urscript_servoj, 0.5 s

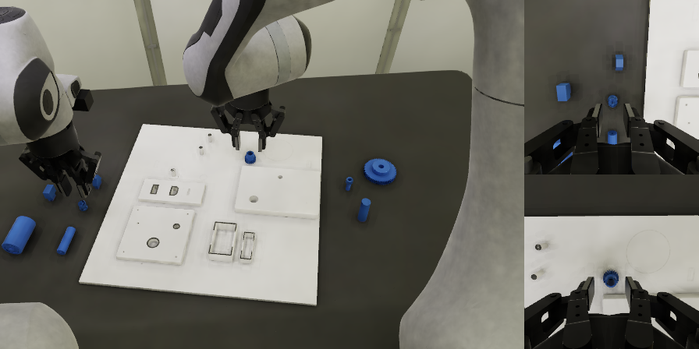R joints 20 22 -1 -127 1 150 -12, 521 -74 55, 0 0 -100, -26 -96 0, 36. L joints 7 10 -7 -147 2 157 -31, 450 245 61, 0 -1 -100, -26 -97 1, 25. Camera -151 5 702, 67 -10 -74, -15 -99 0
servoj([0.3532, 0.3875, -0.0223, -2.2221, 0.0141, 2.6111, -0.2042]) # right
rq_move(146) # right
servoj([0.1179, 0.1702, -0.1158, -2.5674, 0.0268, 2.7395, -0.5479]) # left
rq_move(180) # left

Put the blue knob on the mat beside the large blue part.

servoj([0.3519, 0.3836, -0.0214, -2.2284, 0.0154, 2.6101, -0.2070]) # right
